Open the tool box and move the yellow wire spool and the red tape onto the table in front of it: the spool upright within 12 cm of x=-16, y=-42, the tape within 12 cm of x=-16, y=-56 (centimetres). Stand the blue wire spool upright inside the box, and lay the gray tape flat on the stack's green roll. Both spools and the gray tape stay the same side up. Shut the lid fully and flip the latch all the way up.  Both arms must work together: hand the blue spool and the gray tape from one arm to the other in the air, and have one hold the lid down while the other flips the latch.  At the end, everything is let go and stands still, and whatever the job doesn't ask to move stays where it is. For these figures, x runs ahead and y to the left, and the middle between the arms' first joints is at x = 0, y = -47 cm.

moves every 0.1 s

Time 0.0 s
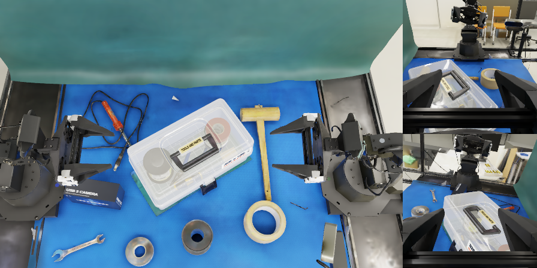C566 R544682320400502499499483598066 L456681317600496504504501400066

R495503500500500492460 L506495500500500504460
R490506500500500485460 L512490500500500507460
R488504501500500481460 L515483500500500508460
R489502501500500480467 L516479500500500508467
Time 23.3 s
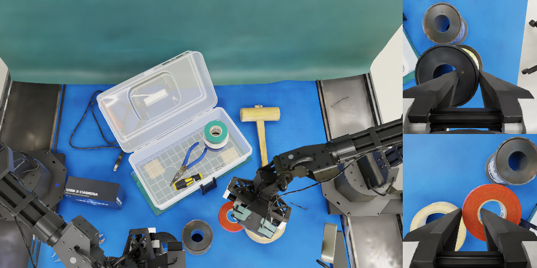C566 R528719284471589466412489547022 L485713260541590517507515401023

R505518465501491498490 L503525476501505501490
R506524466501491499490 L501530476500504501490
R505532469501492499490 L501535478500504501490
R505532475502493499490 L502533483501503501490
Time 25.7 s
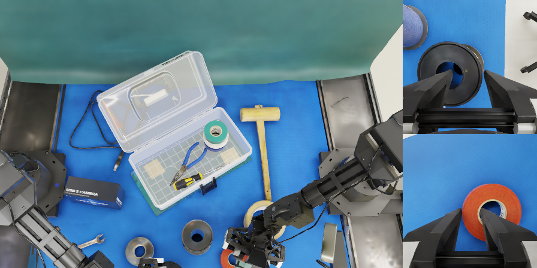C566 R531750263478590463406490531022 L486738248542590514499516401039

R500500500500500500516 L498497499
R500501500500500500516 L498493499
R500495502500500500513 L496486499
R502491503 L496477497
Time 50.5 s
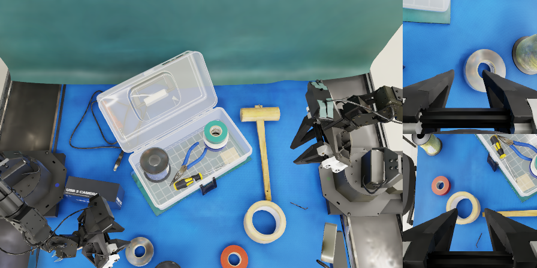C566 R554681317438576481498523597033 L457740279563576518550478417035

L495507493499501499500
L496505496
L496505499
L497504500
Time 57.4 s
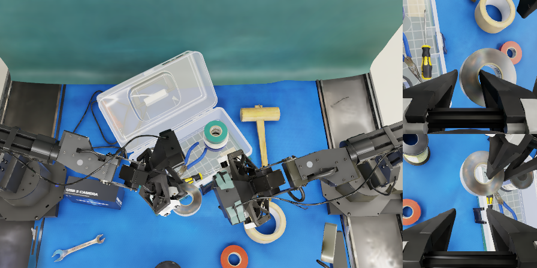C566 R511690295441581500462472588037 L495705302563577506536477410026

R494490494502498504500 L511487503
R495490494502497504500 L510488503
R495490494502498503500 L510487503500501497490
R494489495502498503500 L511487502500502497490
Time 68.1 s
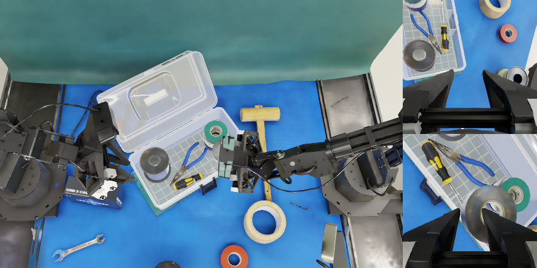C566 R519722329448579533511468594026 L467684306565576504534476409036

R493506536
R491506540
R492504535
R491506530
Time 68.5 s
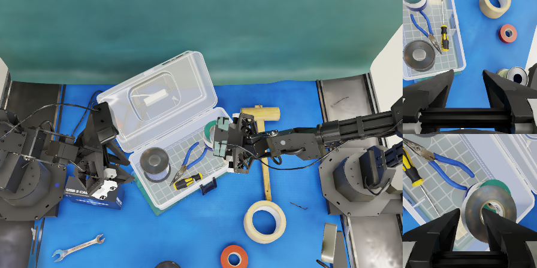C566 R518726342450580533511467594026 L467684306565576504534476409036

R489505524
R488503520500500503490
R490500514500500503490
R491501508500500503490
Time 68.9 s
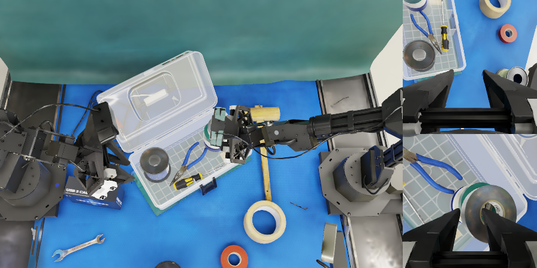C566 R517729349450580534511468594026 L467684306565576504534476409036

R492504504
R493505503
R494504502
R496504502
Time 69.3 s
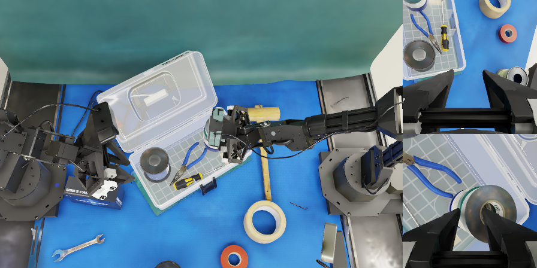C566 R515731350449579534511467594026 L467684306565576504534476409036

R497506501
R498506500
R499507500
R500505499
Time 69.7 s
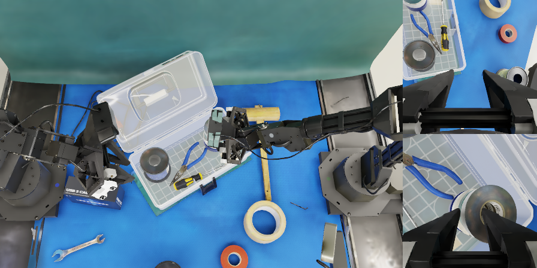C566 R515733350448579534511467594026 L467684306565576504534476409036

R500502500
hold
hold
hold
hold
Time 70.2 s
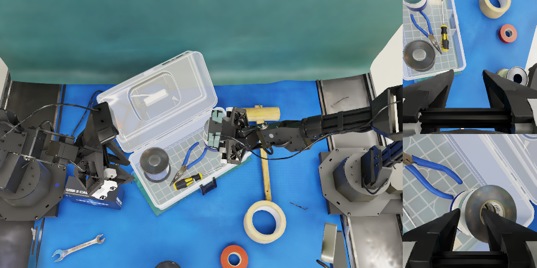C566 R515734350448579534511467594026 L467684306565576504534476409036

hold
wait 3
R500500499500500500514
R500500499500500500511
R500500499500500500509
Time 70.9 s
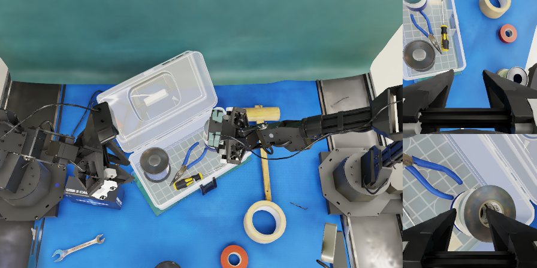C566 R515734350448579533512468594036 L467684306565576504534476409036

hold
hold
hold
R502497499 L495505504502500501464
R503494498 L491508510504499502464
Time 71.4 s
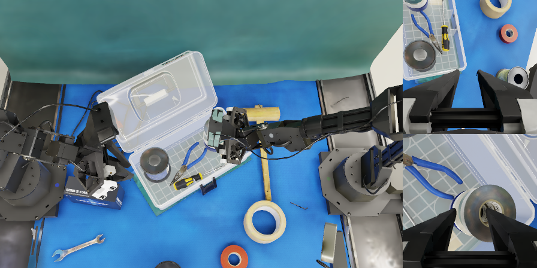C566 R515734350449579533512468594036 L466684306565576505534477409011

R506487496 L484515515507497503478
R508478494 L480519519509496504500
R511470494501498501500 L477522521510496506500
R513465495501496500500 L476523522510497506500
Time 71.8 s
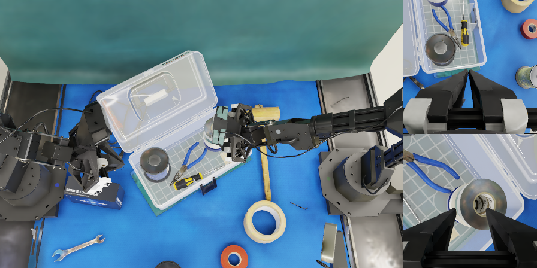C566 R518727349449579534511467594036 L459690313560578516539488409000

R515464505502493500463 L477523522510496506500
R517465515502491499463 L478522522509496506500
R514474518501494500478 L484517516507497505500
R512481526502493500500 L485516516507497504500
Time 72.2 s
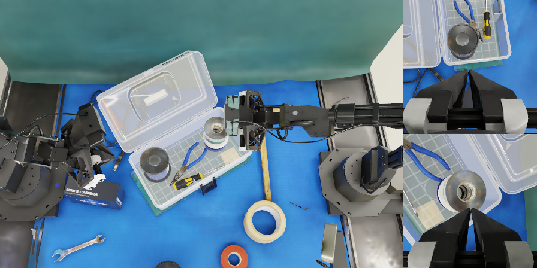C566 R524718354448580530499463593000 L453696319555580525542499409000

R510485531504489500500 L484517518507497505500
R509485532504490501500 L486516517506497505500
R508489536504490502500 L485517520506496505500
R506493537505487502500 L485517523507496505500
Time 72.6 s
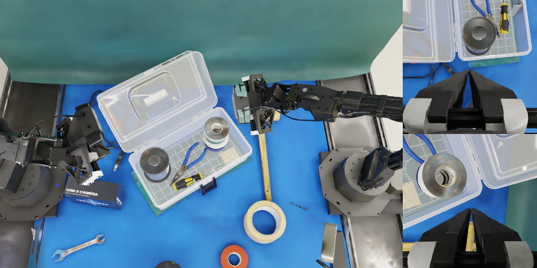C566 R528716364446580526481458588000 L448701324550580532545507411000

R504495533504490502500 L486516521507497505500
R499498536503490503500 L486516523507497505500
R493499538505486502500 L485518526508496506500
R492498531503490502500 L488515521506496505500
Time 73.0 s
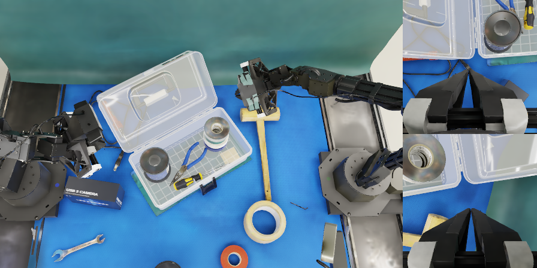C566 R529717376441578522466452581000 L444706331545580540548517414000

R487495531503491502500 L487515521506497505500
R480493531505487502500 L486517522506497505500
R481493527505489502500 L487515521505497504500
R484492527504491503500 L489514519505497504500
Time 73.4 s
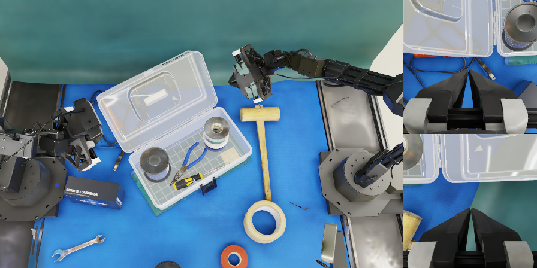C566 R524717385438577518455447572000 L440710338540579546549523416000

R484493524504491503500 L490513517505497504500
R484492522503491503500 L490513515505498505500
R486492520503493502500 L491511513504498505500
R490492514502496502500 L493509510503498504500
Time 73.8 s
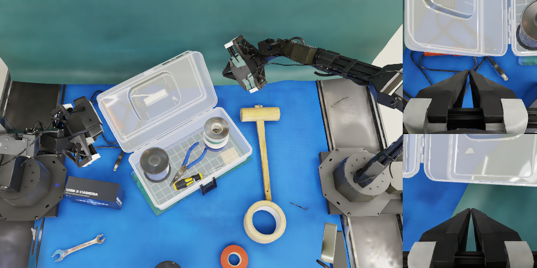C566 R519716391436575514449444565000 L438713342537578550550529419000

R491492512502497502500 L493508508502498503500
R492493511502496502500 L494508507502499503500
R492493511502496502500 L494509508502499503500
R492492511502497503500 L494508508502499503500
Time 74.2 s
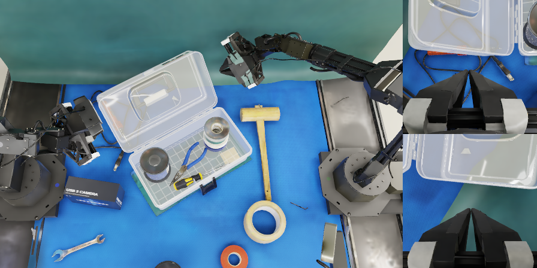C566 R517716394435575512446443562000 L437714344536578552551531419000

R493492511502497503500 L494508508502499503500
R492492511502497503500 L494508508502498503500
R493492509502498502500 L495507506502499503500
R496493506 L496506504
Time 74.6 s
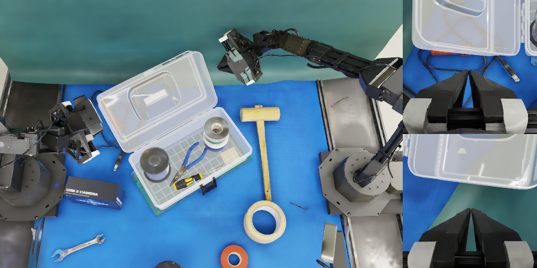C566 R516716396434574511445442559000 L436715345535577554551533420000

R497493503 L496505503
R497492503 L497505502
R497492503 L497505502
R497492503 L497505502
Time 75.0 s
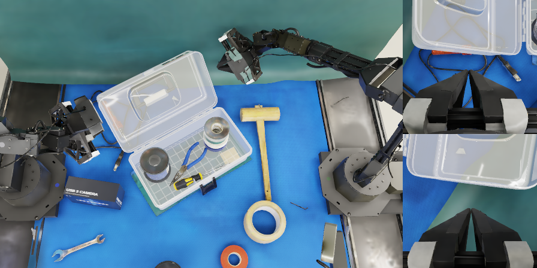C566 R516715396434574512444441559000 L435715345534577554550534420000

R497494503 L497503502
R499496502 L498501501
R499498501
hold
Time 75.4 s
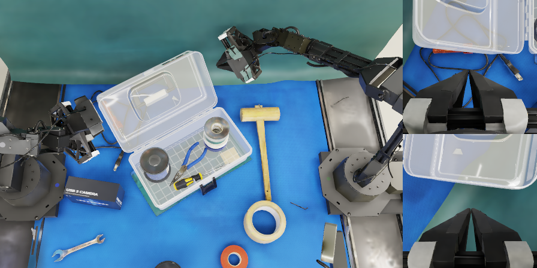C566 R515714397433573512445440559000 L435716346533577554550534421000

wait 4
R492506503502499501500 L501505505
R484511506504499503500 L502509510501500501500
R477513505504499503500 L503512516
R473513500504499503500 L504512518502499501500
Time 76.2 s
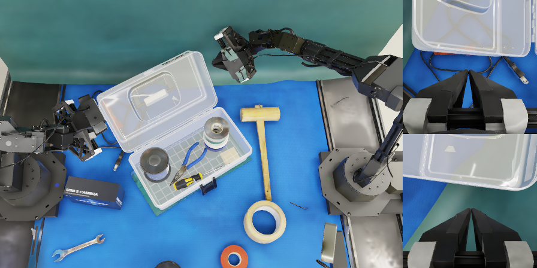C566 R511717400431571515447436556000 L435719349532577555550536421000

R476507493503498502500 L506509515
R481504488 L508505511
R486501488 L508501507
R488500487 L509498505
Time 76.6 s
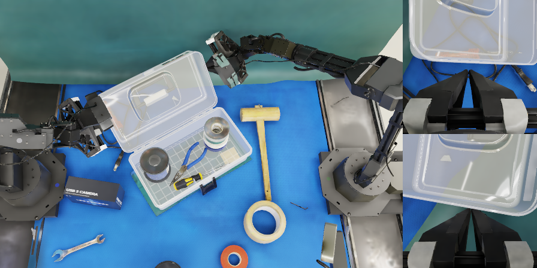C566 R506719398430570516447434554000 L437722353530578556550537422000

R490501488 L509495503
R490500488 L509492503
R491501487 L507492502
R491501487 L506493502
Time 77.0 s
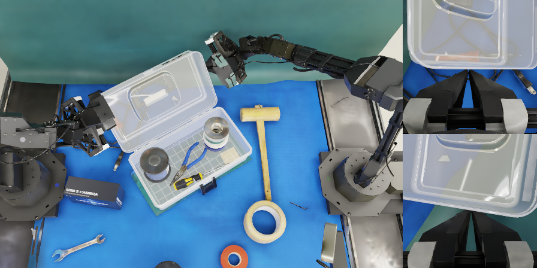C566 R506719398430569517448434555000 L438722353530578556550537422000

R492501487 L505494501
R492501487 L504493502
R494496483497498499500 L506489498
R496492479496498498500 L509485494499500497500
R501484474494498497500 L512481488498501496500
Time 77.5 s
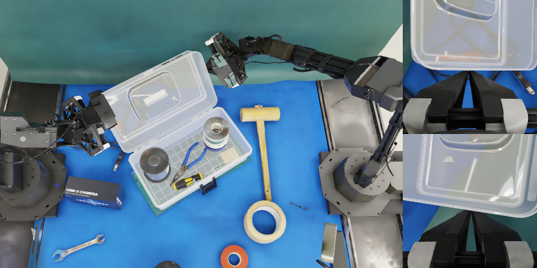C566 R506719396432572515448438559000 L439721353529578556551537422000

R504476470494497496500 L516477482497501495500
R507473465493497496500 L520474477496502494500
R508473462492497496500 L523473473495502494500
R510476459491498496500 L525475470495502493500
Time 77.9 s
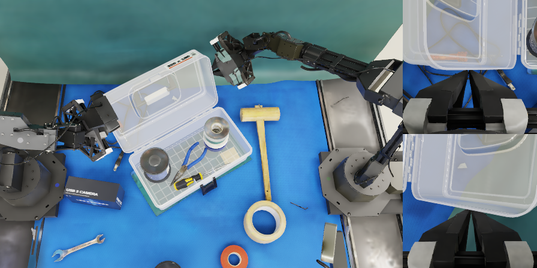C566 R511712389437577509445448565000 L443715346531580552551532420000

R512480455490498496500 L527478469495502493500
R514486453490498496500 L527482467496502493500
R514491451489498496500 L527486468495501494500
R514497450488499496500 L527491468495501494500
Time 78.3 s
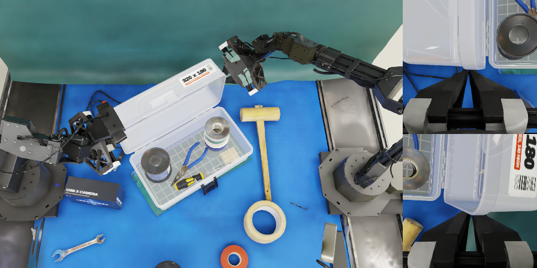C566 R518708379441581501444459572000 L451712334535581547552525418000

R514502450488499496500 L527495469496501494500
R514506451488499496500 L527500471496501494500
R514509452487499497500 L526503472496501494500
R513514454487500497500 L524507474495501494500
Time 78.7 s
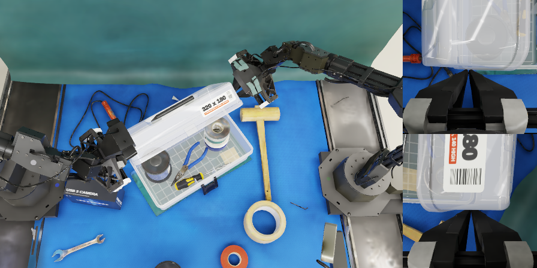C566 R525710368445583492445471578000 L458715324538583542553518417000

R512519455487500497500 L524510475496501494500
R511522458487500497500 L522513479496501494500
R510524461487500497500 L520514482496501494500
R507523465487500498500 L517515486497501494500
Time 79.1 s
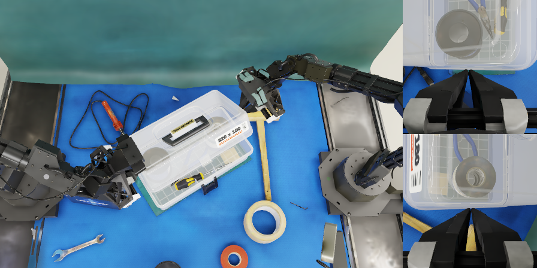C566 R530718360449584483446484583000 L464722315541584537554511416000

R505523468488500498500 L515515490498501494500
R503522472489500499500 L512514494498502495500
R502522475489500499500 L510513497498501495500
R500519477490500499500 L509509499499501496500
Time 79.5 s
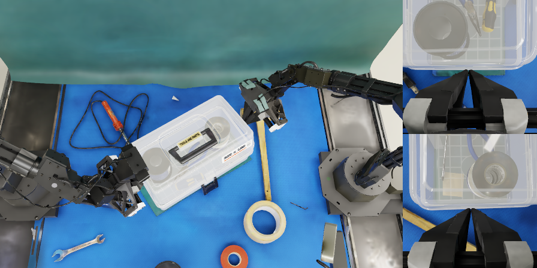C566 R533724356450583477448493585000 L466729311544584533553506416000

R500517479491500499500 L508507500500501496500
R498511482493499500500 L507501503500501497500
R497507483495498500500 L506497504
R496504484496498500500 L505495505501500497500
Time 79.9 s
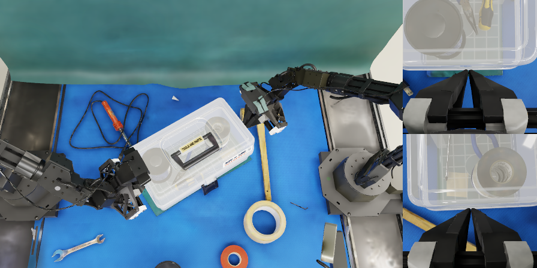C566 R534727355450583475449496586000 L467731310544584532553505415000

R496504484496498500500 L505494506501500497500
R497503488496498500500 L503495503
R499504490496498500500 L502496501
R503504495496498500500 L498495497
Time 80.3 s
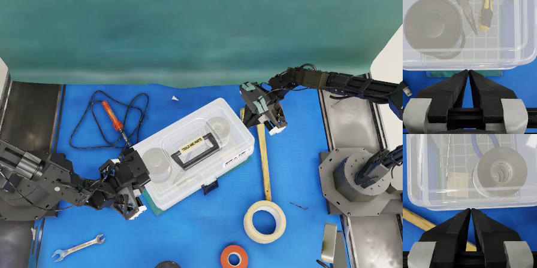C566 R534727354450583474449496586000 L467731310545583532553504415000

R507503500497498500500 L493495494
R511498505499498500500 L486490493502500499500
R515494513502499500500 L481486493502500500500
R514488517505499501500 L481482497502500501500
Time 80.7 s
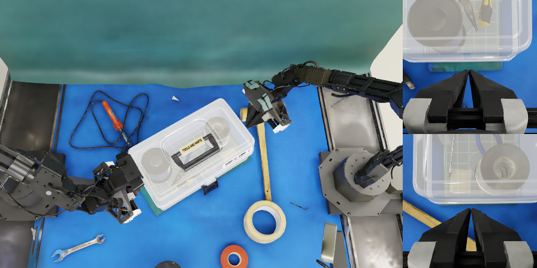C566 R536726356450582472447496584000 L463728308545582535553506415000

R511482517506498502500 L483480501502500501500
R507487512505499501500 L488485502
R504494506 L494491501
R503499503 L497495499
